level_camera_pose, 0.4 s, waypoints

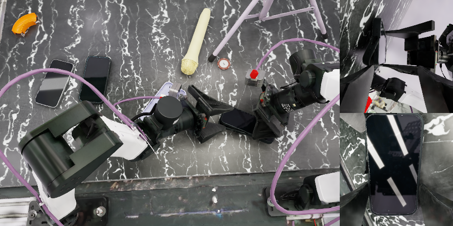R 229 764 221, -65 75 -10, 38 43 82, 75. L 131 729 231, 85 35 40, 14 -88 46, 70. Camera 798, -1 95 32, 100 1 0
R557691305435575490538543582075 L533682308585535540514412546070

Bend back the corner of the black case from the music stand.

R557692305435575490538543582035 L533683308584536540515413547071
